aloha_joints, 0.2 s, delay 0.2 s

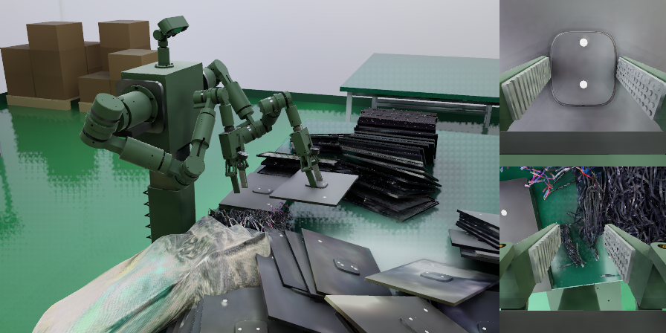R joints 149 -119 27 88 40 -130 -83, 316 -48 153, 20 -3 -98, -14 -99 0, 47. L joints -130 -104 140 -88 -7 106 -52, 560 133 136, 39 -8 -92, -5 -100 6, 71. Camera 944 -1676 871, -32 88 -34, 94 34 0
[-2.264, -1.823, 2.444, -1.535, -0.121, 1.845, -0.913, 0.83, 2.606, -2.083, 0.479, 1.540, 0.693, -2.262, -1.443, 0.56]

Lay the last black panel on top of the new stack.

[-2.039, -1.778, 2.609, -1.866, 0.051, 2.078, -0.962, 0.65, 2.606, -2.083, 0.479, 1.540, 0.693, -2.262, -1.443, 0.58]
